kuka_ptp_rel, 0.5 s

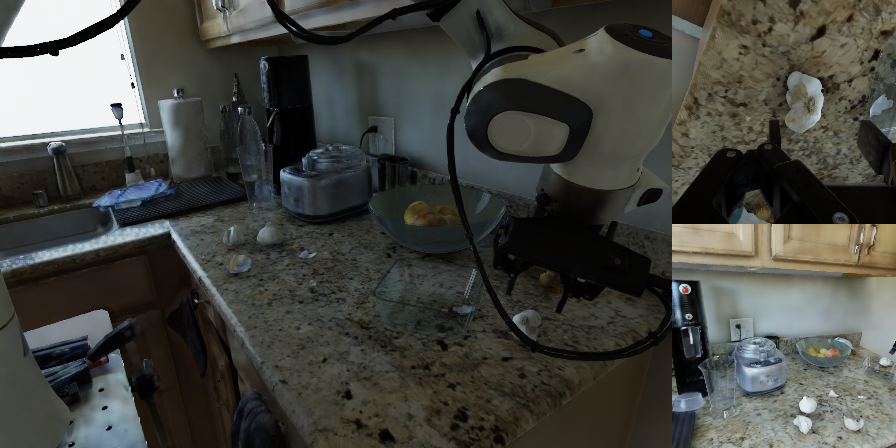R joints -10 38 -17 -102 46 133 -80, 622 -219 85, 19 28 -94, -42 89 18, 60. Camera 118 -491 405, 52 78 -36, 82 -57 -6

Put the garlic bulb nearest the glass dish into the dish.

PTP_REL {A1 0.59, A2 6.20, A3 1.90, A4 2.57, A5 3.64, A6 4.32, A7 1.52}
GRIP(60.3)
